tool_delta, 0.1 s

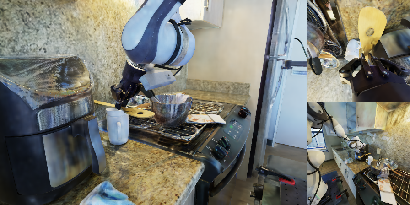R -111 170 619, -41 86 31, -59 1 -80, 18. Camera 335, 0 25 97, 100 0 0

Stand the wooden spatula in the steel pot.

R513478452494506502482
